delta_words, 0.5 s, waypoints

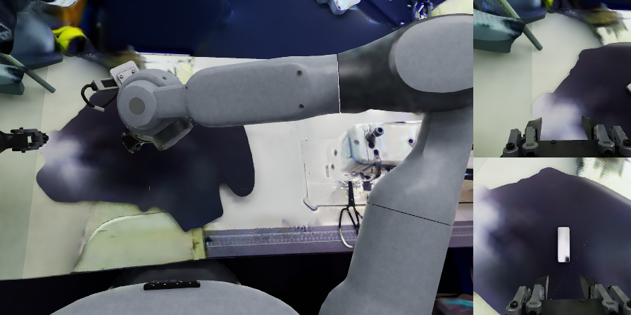R -85 747 270, -13 98 17, 80 0 59, 42. L -296 710 248, 11 91 39, 99 -13 4, 53. Camera 846, 15 94 30, 99 -16 0

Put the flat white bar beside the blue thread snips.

R left 27 down 41 away 40 tipnear 4 tipright 3 open 1 L right 0 tipaway 0 open 1
